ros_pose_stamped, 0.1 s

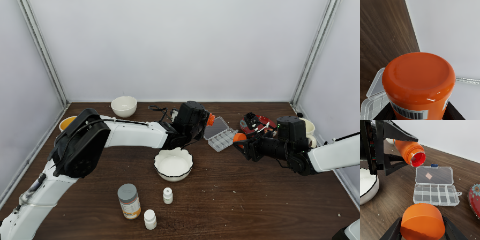R 362 -214 103, 69 59 -42, 65 -76 0, 50. L 468 -87 118, 86 -40 -33, 27 -22 94, 52. Camera -193 -8 648, 78 1 -63, 1 -100 0
right_pose: {position: {x: 0.3621, y: -0.2143, z: 0.1030}, orientation: {x: -0.793, y: -0.289, z: -0.504, w: 0.186}}
right_gripper: {position: 0.0501}
left_pose: {position: {x: 0.4680, y: -0.0874, z: 0.1184}, orientation: {x: 0.706, y: 0.410, z: 0.331, w: 0.472}}
left_gripper: {position: 0.0522}

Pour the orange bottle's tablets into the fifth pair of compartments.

right_pose: {position: {x: 0.3594, y: -0.2140, z: 0.1020}, orientation: {x: -0.790, y: -0.297, z: -0.503, w: 0.187}}
right_gripper: {position: 0.0082}
left_pose: {position: {x: 0.4692, y: -0.0859, z: 0.0773}, orientation: {x: 0.713, y: 0.430, z: 0.335, w: 0.440}}
left_gripper: {position: 0.0123}
